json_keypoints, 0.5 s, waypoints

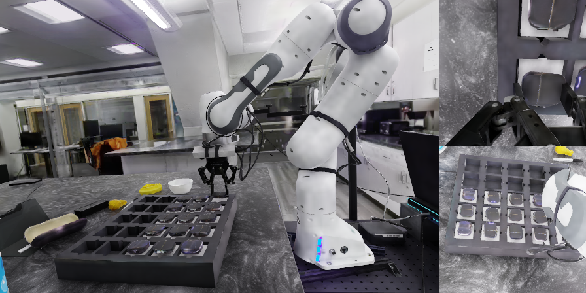R 304 -93 79, 0 -2 -100, 100 -5 0, 45. Camera 197 733 349, 11 -99 -13, -99 -10 -8
{"arm": {"points": [303.9, -89.9, 198.9, 271.5, -91.0, 78.9, 336.2, -94.1, 78.9]}}

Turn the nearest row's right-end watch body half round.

{"arm": {"points": [307.5, -87.0, 190.3, 280.7, -85.2, 70.3, 333.8, -89.3, 70.2]}}
